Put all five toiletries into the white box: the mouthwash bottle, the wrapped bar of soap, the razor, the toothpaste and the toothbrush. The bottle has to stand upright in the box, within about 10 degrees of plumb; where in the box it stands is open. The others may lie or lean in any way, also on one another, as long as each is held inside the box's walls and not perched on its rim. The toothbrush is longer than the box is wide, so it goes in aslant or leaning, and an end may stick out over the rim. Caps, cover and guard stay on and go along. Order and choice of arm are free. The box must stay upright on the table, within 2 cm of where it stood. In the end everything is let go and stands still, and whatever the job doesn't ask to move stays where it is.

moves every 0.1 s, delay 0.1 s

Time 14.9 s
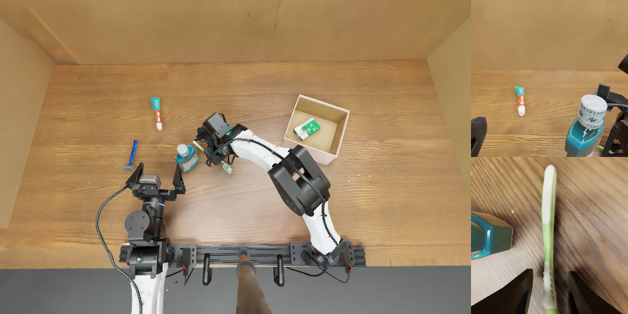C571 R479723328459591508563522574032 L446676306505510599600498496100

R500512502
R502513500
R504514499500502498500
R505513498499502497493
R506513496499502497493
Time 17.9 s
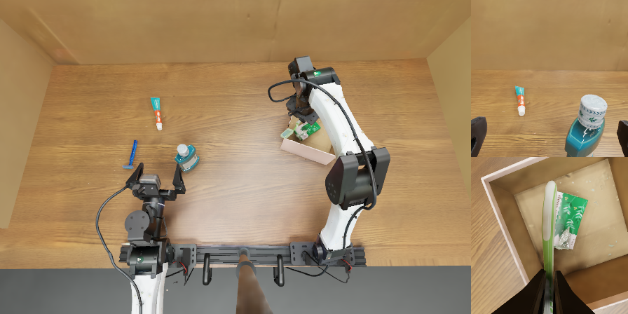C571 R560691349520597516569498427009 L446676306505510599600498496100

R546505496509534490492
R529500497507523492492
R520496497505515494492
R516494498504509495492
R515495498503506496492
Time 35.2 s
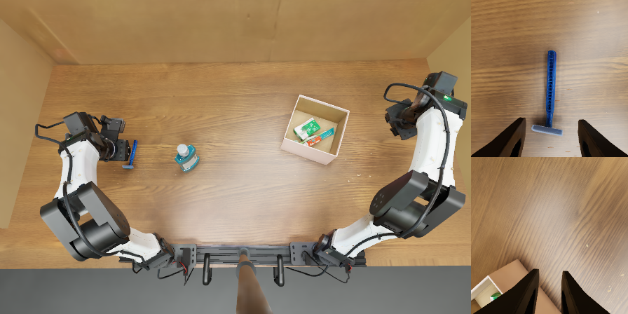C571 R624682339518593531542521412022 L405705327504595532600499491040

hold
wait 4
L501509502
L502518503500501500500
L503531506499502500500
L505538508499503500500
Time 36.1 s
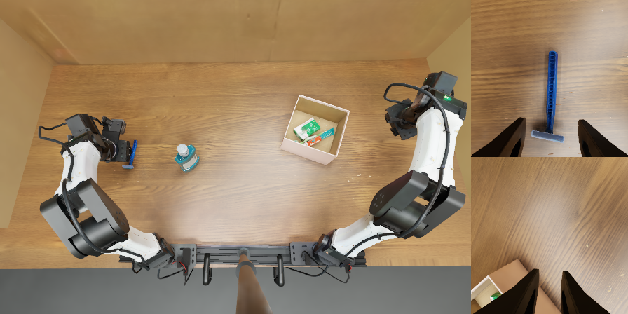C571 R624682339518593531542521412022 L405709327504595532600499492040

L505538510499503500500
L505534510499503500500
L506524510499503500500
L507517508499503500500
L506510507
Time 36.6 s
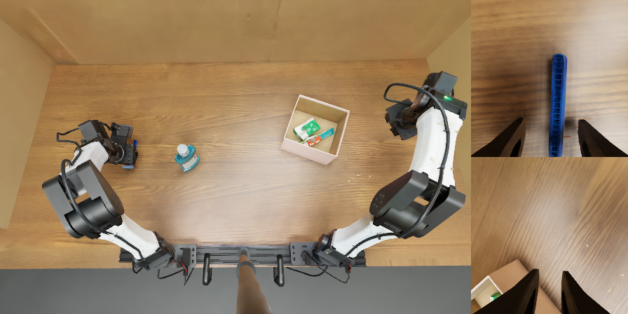C571 R624682339518593531542521412022 L404723330505595531600498491040

L505509507
L505509505499502501493
L505510504499502501493
L505509503498502501492
L504509502497502501495
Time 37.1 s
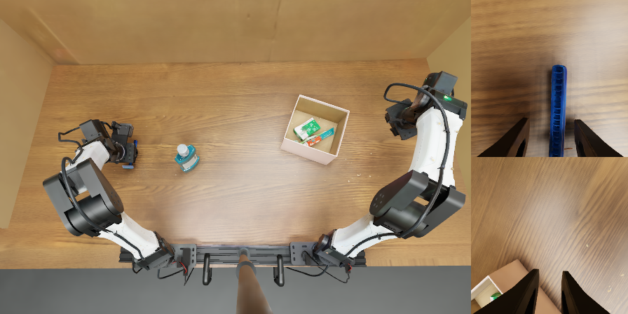C571 R624682339518593531542521412022 L404724332506594533599498490032

L503508502497502501494
L503508503497502501495
L502508503497501502473
L501507503497501502475
L498507502496501503491
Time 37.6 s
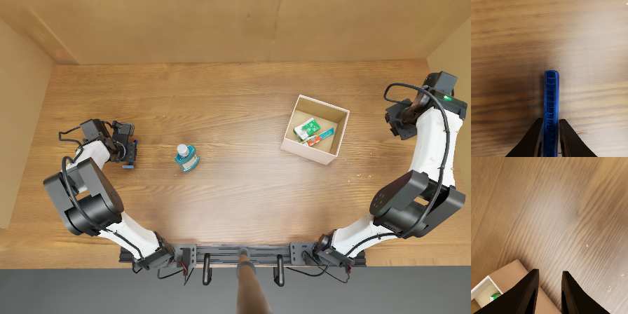C571 R624682339518593531542521412022 L406724333508594534599495489011

L498506501496501503491
L499496500497501504491
L500485499497501504491
L509467502498504505491
L518449508502507506491
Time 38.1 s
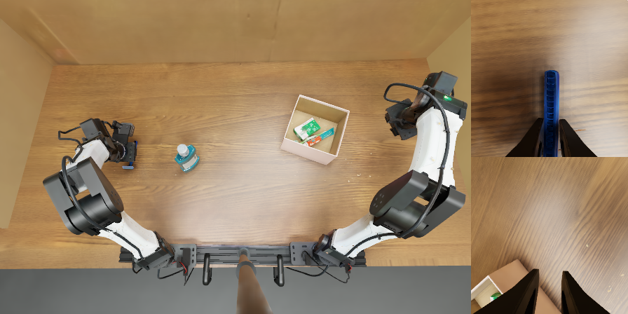C571 R624682339518593531542522412022 L406723331509595530599494489011

L533432523508511509491
L542422535513514511491
L552423537514516510491
L556426534513516509491
L557428532513516508491
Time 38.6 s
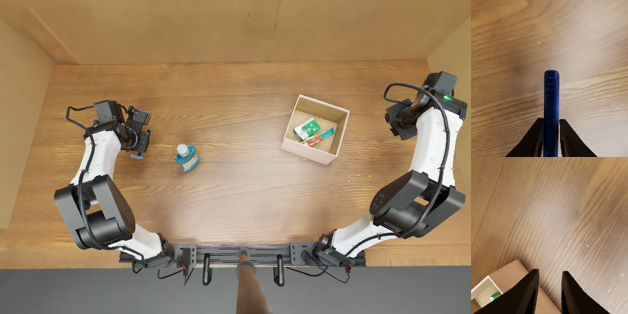C571 R624682339518593531542522412022 L425704336510594532596500471011

L558426533514515508491
L559425532515515507491
L560424530515515506491
L563429528515515506491
L565437527514515505491
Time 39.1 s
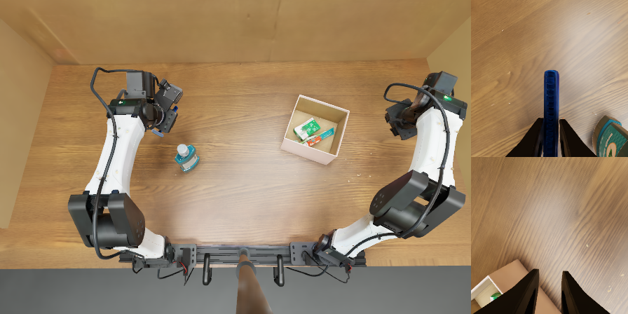C571 R624682339518593531542522412022 L451680347514590541586510449011

L571457523512515504491
L575474520511515504491
L580485517510514504491
L583487518512514503491
L584487518513514502491
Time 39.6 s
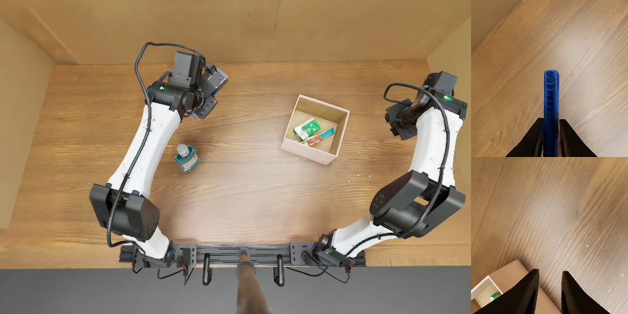C571 R624682339518593531542522412022 L484669355523585548570519432011

L583487517512514501491
L584486517512514501491
L585486517513514500491
L586486516514514499491
L587486514513515499491
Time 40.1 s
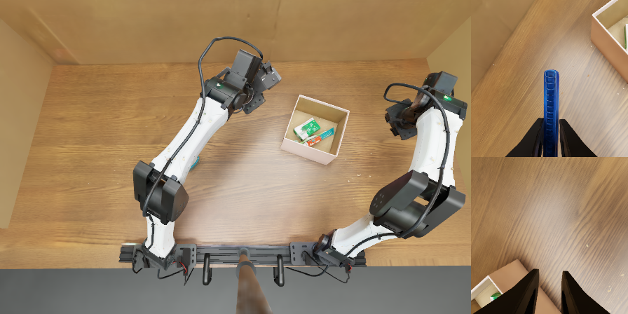C571 R624682339518593531542522412022 L520669361535579551554527421011

L586490510513516499491
L585496504513517499491
L582506492512517499491
L581514484512517499491
L574519480512517498491
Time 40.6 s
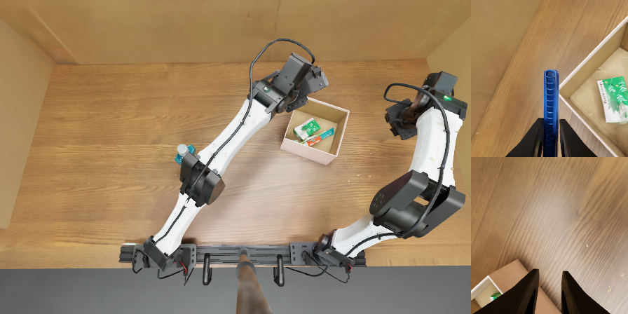C571 R624682339518593531542522412022 L555672363549571551538535415011

L567522479512517497491
L546523483510515498491
L530530485507513500491
L515524489503509503491
L509507490503506502491
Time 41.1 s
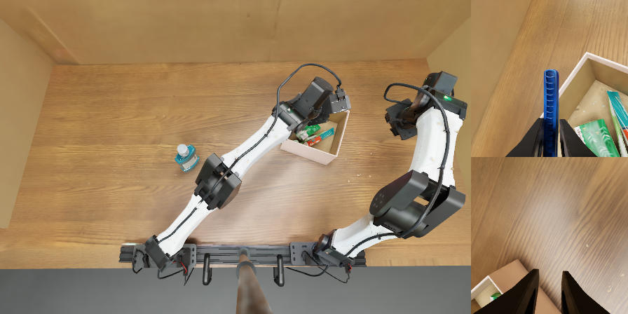C571 R624682339518593531542522412022 L575684359561562549526543414011

L509492492503504500491
L508492492503503500491
L508490493503503500491
L507490493503503500491
L507490493503503500491
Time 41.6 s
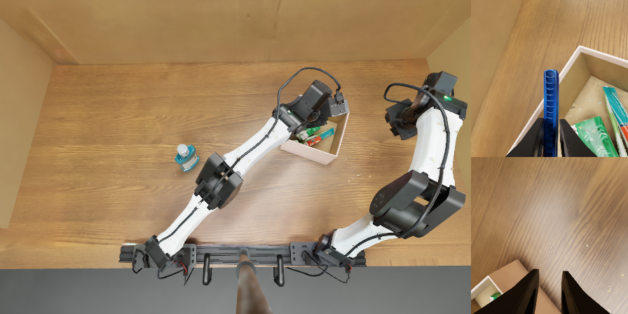C571 R624682339518593531542522412022 L576687358562562548523544413011

L505490495502502500491
L503491498
L501490501
L500491502
L500495501
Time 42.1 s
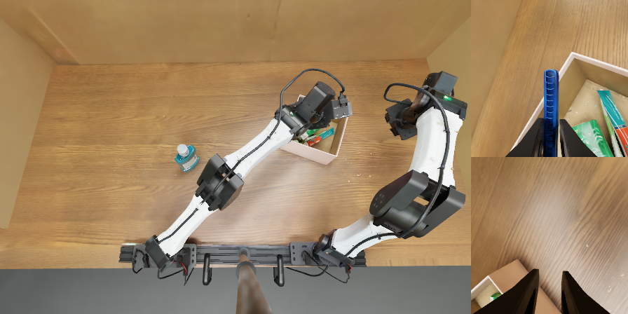C571 R624682339518593531542522412022 L577685356563562547521545413011

L499497501
L499497501
L499498501
L499498501
hold
L499498501
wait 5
L499511500499499501491
L498523499497500503491
L497543498494500507491
L496562497491500510491
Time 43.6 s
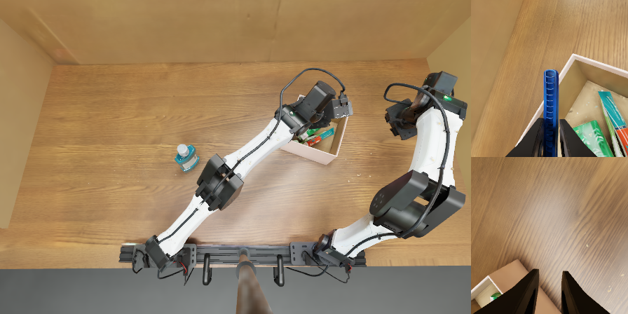C571 R624682339518593531542522412022 L577685356563562547520545413011

L497573498491500510491
L499576499492500509491
L498561499494500507491
L499547499496500504491
L499533500498500503491
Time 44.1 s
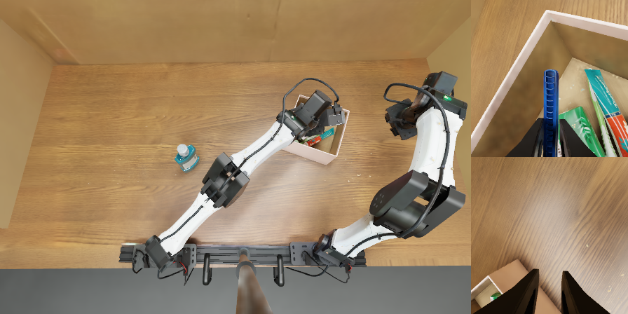C571 R624682339518593531542522412022 L577702356557570542517540410011

L498531499497500503491
L498532498497500504514
L500531500497500504514
L499518500497500504511
L499505499497500504500
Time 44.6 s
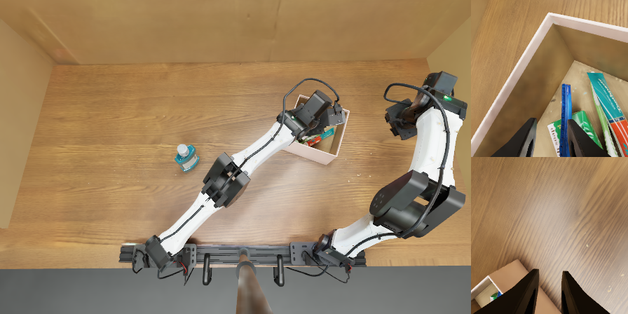C571 R624682339518593531542522412022 L577702356557570542517541410023

L491483499497499502500
L484469499498498500500
L465465496497496499540
L450448494497494495540
L434437496497492492537
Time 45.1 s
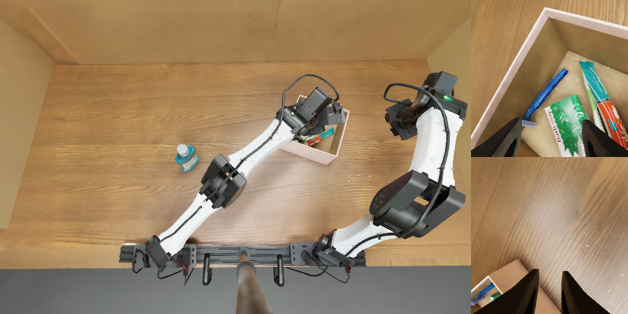C571 R624682339518593531542522412022 L571695353554574540516537409054

L426440497496490491520
L425453493494490492509
L428464489493491493500
L429471486492492493500
L428474483492492493500
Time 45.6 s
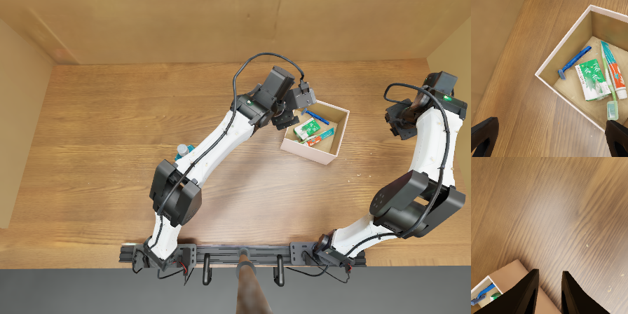C571 R624682339518593531542522412022 L541669352555570546531534411082

L425483477492492493500
L425491472492492493500
L425502468491493493500
L425507466491493493500
L425511464491493493500
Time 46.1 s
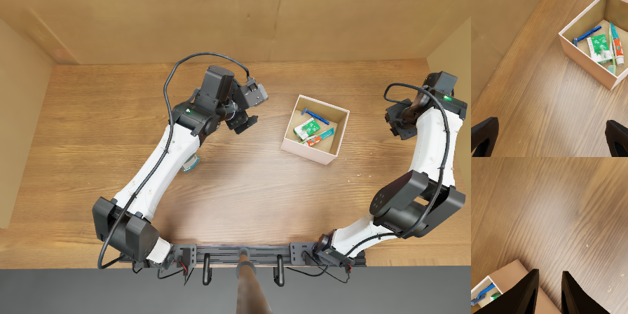C571 R624682339518593531542522412022 L508660344554568549546526415082

L427511463492494493500
L428510463493496493500
L429509463494497493500
L434513461495498493500
L440516458496499492500
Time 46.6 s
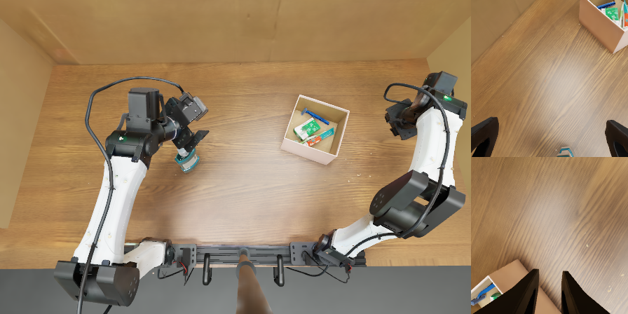C571 R624682339518593531542522412022 L472660331550569552561514422082

L449525452496499492500
L455531449497500492500
L469537454498500492500
L480539463500500492500
L496536478500501493500
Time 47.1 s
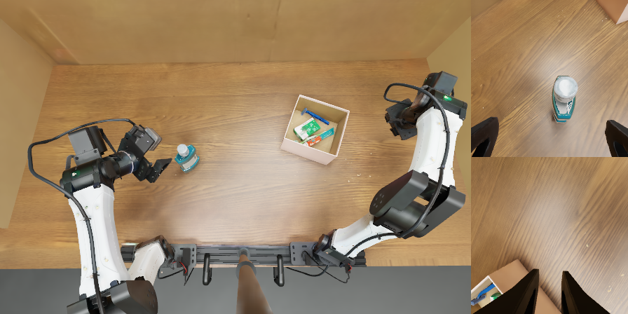C571 R624682339518593531542522412022 L447670312549570552571503429082

L505531489500501493500
L507520496500501494500
L506513496499500494500
L505508497499500495500
L504507497499500496500
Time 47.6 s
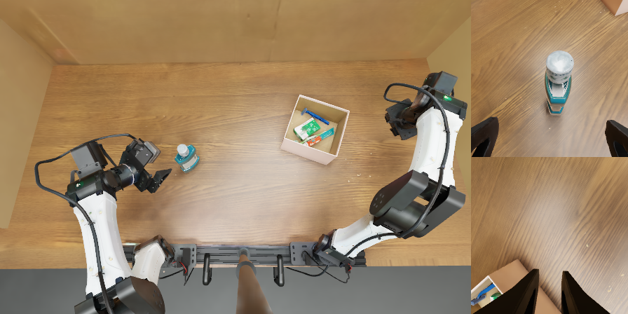C571 R624682339518593531542522412022 L447677309551568553571502429082

L504508497499500496500
L504508497499500496500
L503506498499500496500
L501503499
hold
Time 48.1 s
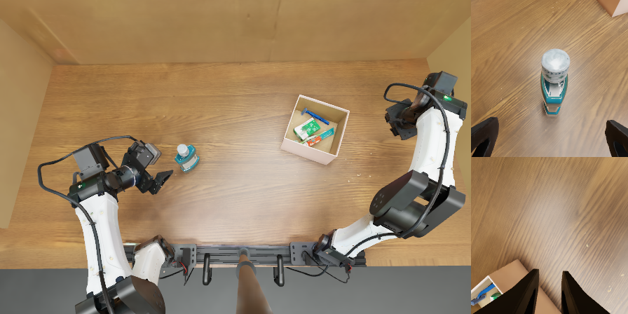C571 R624682339518593531542522412022 L448679308553567552571499429082

hold
hold
hold
hold
hold
L506509505499502500500
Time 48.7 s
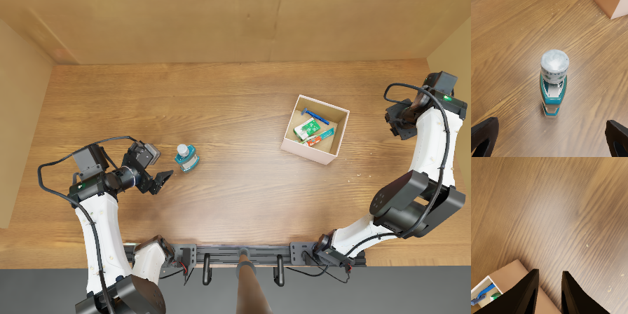C571 R624682339518593531542522412022 L448679308554566552571499429082

L513516510499504500500
L522528514498504500500
L529535517496503499500
L529539516494500499500
L526539515492498499500
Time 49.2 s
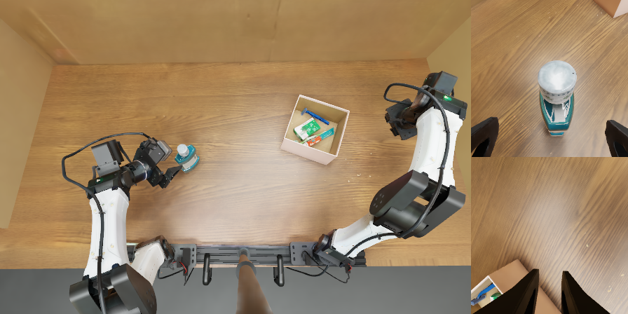C571 R624682339518593531542522412022 L454687315557563553566504425082

L520532514492496499500
L515525515493496500500
L508516509494496501500
L503509503495497501500
L501505500497498501500
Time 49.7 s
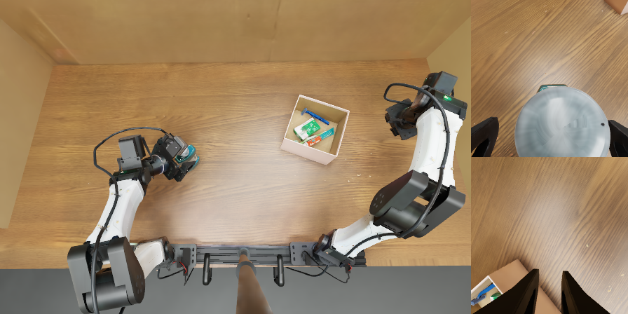C571 R624682339518593531542522412022 L461697321557565550566499425082

L501503501
L501503501
L501503500
hold
hold
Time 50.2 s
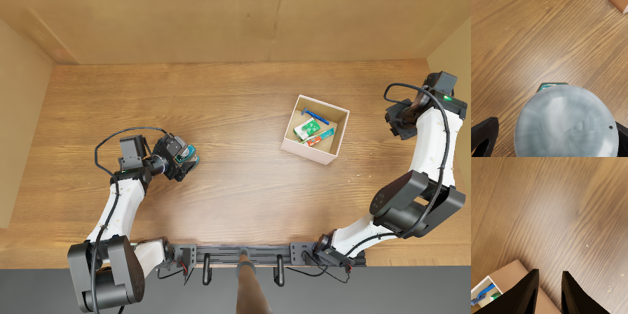C571 R624682339518593531542522412022 L461698321557566550567498426082

hold
hold
hold
hold
L500499501500500500466
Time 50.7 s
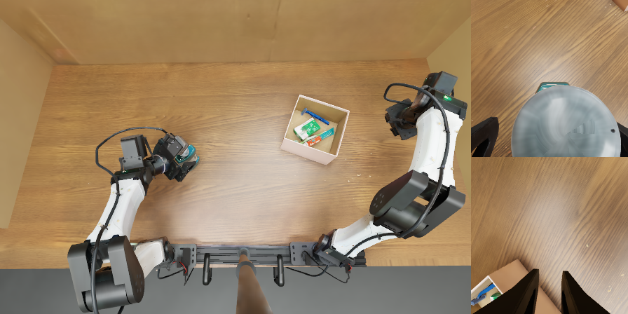C571 R624682339518593531542522412022 L461698321556566550568498426082

L500498501500500500466
L500499501500500500460
L500499501500500500460
L500498501500500500461
L500498501500500500461
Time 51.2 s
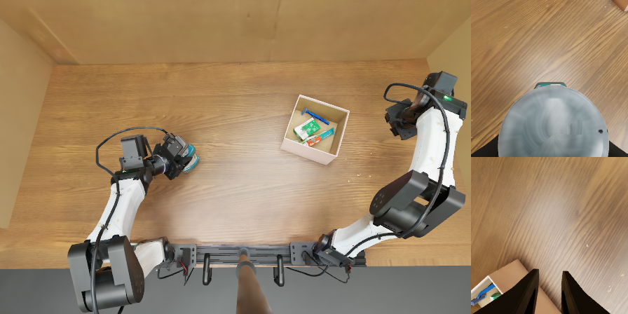C571 R624682339518593531542522412022 L461698321556566549568498426040

L500489501500500500461
L501479501
L510465503
L520451507504501500490
L537439514508502500490
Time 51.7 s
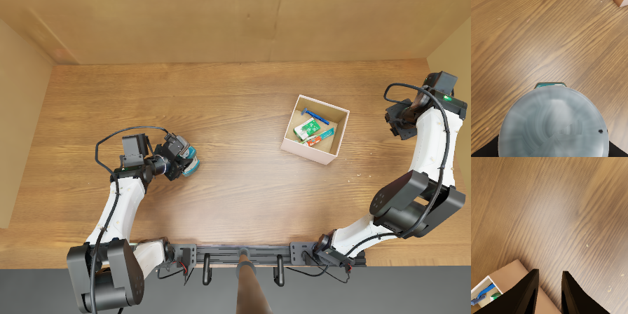C571 R624682339518593531542522412022 L463696319555571544567493426040

L549434518509502499490
L559437516507502498490
L561441514505500497490
L562443515504499497490
L561446516502498497490
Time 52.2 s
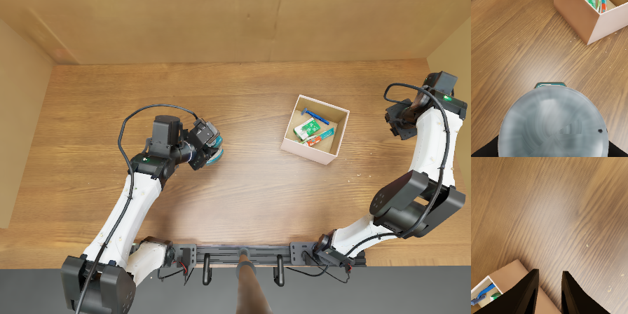C571 R624682339518593531542522412022 L487678322559569542560498420040

L561448517502498498490
L561447517503498498490
L564449518504498497490
L566454518504499497490
L571467517504499497490
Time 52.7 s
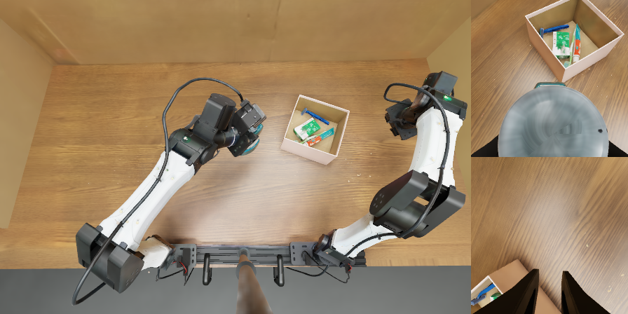C571 R624682339518593531542522412022 L516663326560570538556497417040

L574477517504499497490
L578486516504499497490
L579489517504499497490
L579489517504500497490
L579488518504500496490
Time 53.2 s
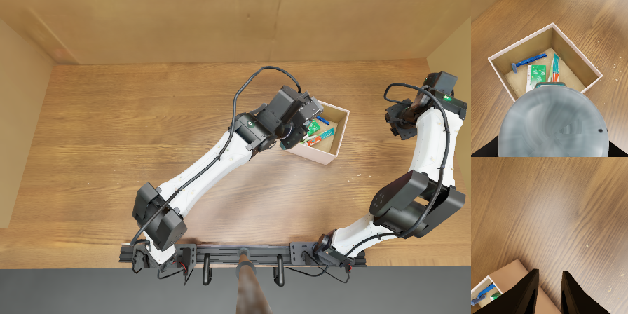C571 R624682339518593531542522412022 L551664330561571534551497414040

L572490517505500495490
L566493516505500494490
L545497512505500495490
L529498511505500495490
L511489508505499496490
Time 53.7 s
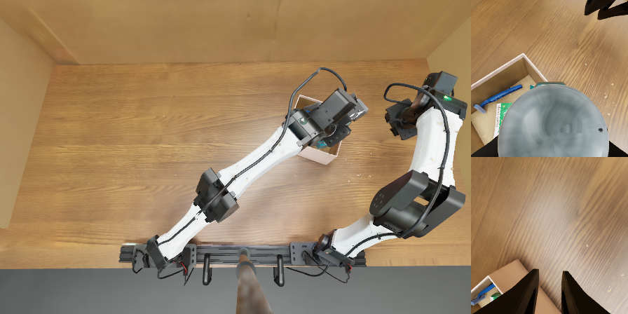C571 R624682339518593531542522412022 L580673333563571531547497412040

L504479507505498495490
L501475505505499495490
L501474504505499495490
L501474504504499495490
L501475504504499495490
L501475504504499495490
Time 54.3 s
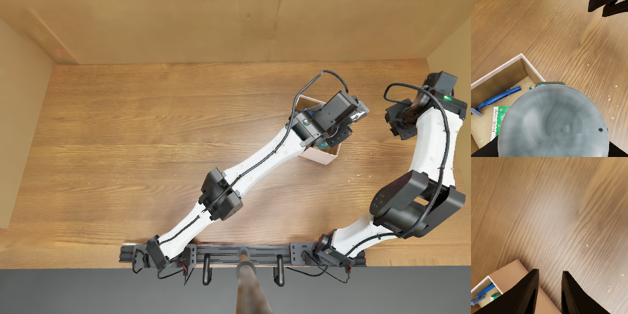C571 R624682339518593531542522412022 L581674334563571532548497412040

L500481503503499496490
L500483502503499497490
L499485501502500498490
L499486500
L499490500
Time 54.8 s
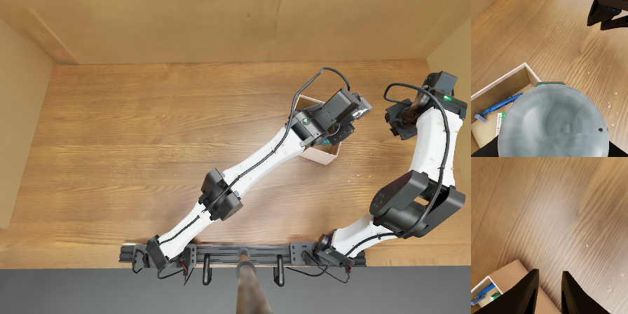C571 R624682339518593531542522412022 L582670335565568535549498413040

hold
L498506499
L499506500
L499506500
L499505500
L499505500
L499505500
L499505501
L499505501
L499505501
L500504500
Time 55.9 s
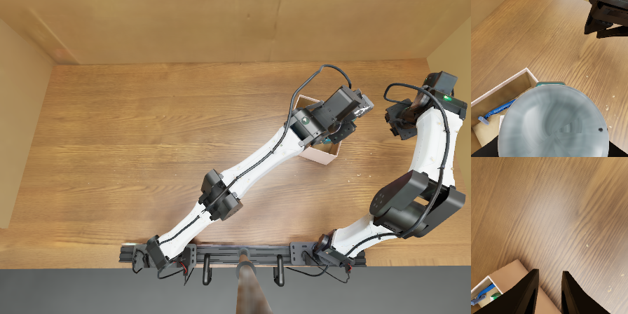C571 R624682339518593531542522412022 L582668335565567535549499413040

L500503500
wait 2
L499514499
L497525498
L493538496
L493536495
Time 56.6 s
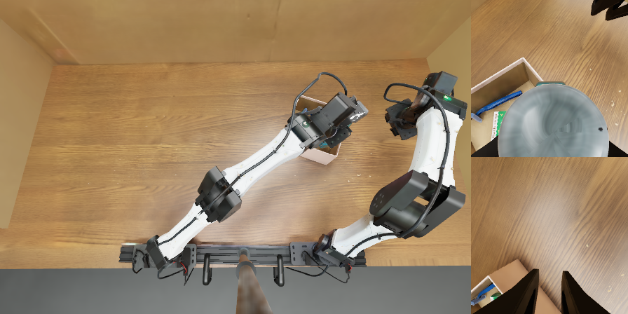C571 R624682339518593531542522412022 L582679335564569534549498413040

L495529496502500497490
L496526497503500497490
L500516500503500497490
L502507501502500498490
L503511502
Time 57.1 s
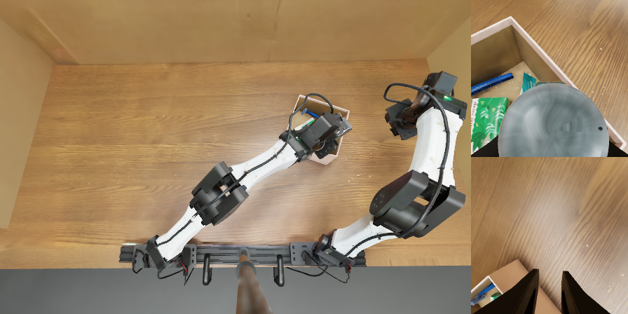C571 R624682339518593531542522412022 L581697334565568534549498413040

L504516503
L503516503
L501517502
L500518501
L500518501
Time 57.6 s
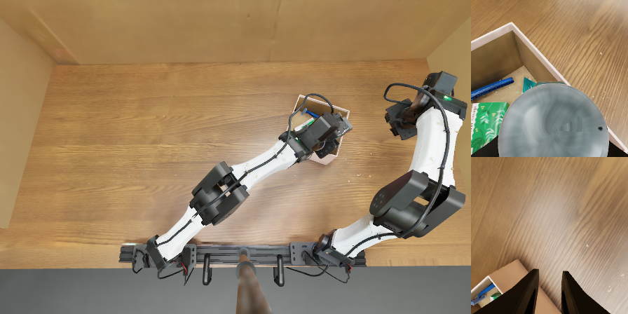C571 R624682339518593531542522412022 L581696334566566535549498413040

L500518500
L501517500
L500515500
L499514500
L499514500
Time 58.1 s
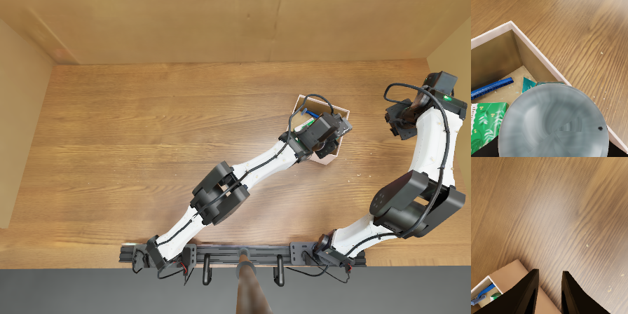C571 R624682339518593531542522412022 L582697335566566535548498413040

L499514500
L499513500
L499513500
L499513499
L499512499
L498512499
L498512499
L498512499
L498512499
L498512499
L498512499
L498512499
L498508499499500502518
L498504499499500502518
L491494495499500502516
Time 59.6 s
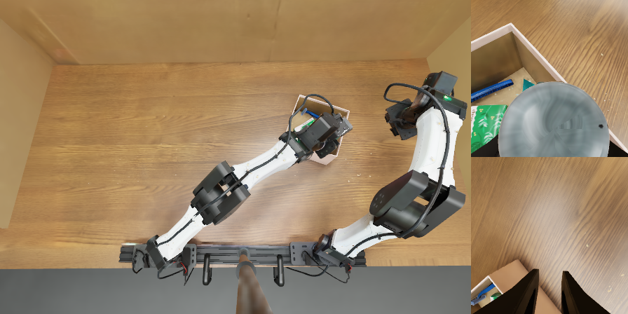C571 R624682339518593531542522412022 L582699335566566535548498412049

L484472491
L472454483500500500534
L463435477500500500533
L462425473500501498515
L465417474502501495500
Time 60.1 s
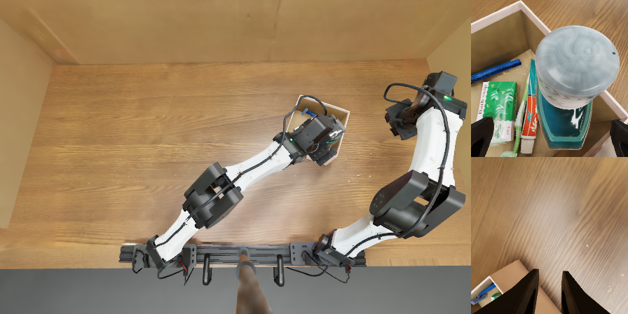C571 R624682339518593531542522412022 L573696331561571535550499413090

L472428477503501493500
L477442480503502493500
L485460485502502495500
L491469490501502495500
L494469493502501495500
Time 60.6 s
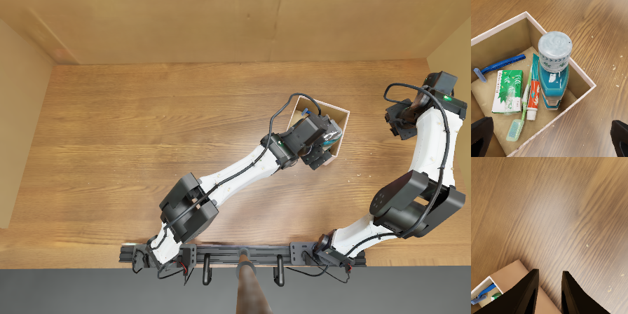C571 R624682339518593531542522412022 L565683325562571535549500413090

L495467493502501495500
L495465494502501494500
L495465494502501494500
L496467495502501494500
L497474497502500496500
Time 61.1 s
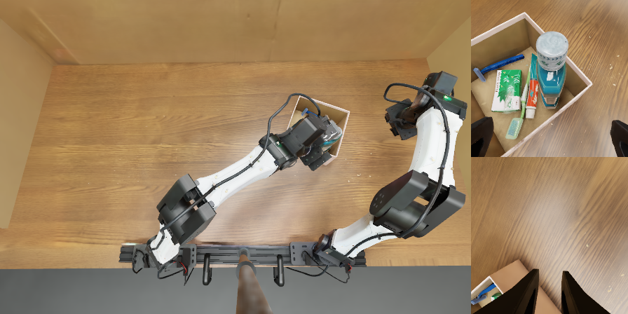C571 R624682339518593531542522412022 L564680324563569535549499413090

L497486498
L498496500
hold
hold
hold
